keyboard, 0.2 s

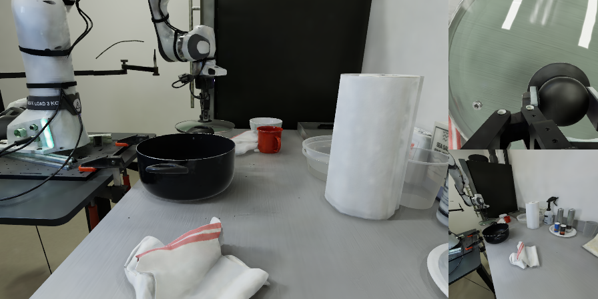R -79 223 1184, -1 100 0, -19 -1 98, 45. Camera 308, 0 29 96, 100 0 0

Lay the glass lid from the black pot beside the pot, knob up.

> f8 x40
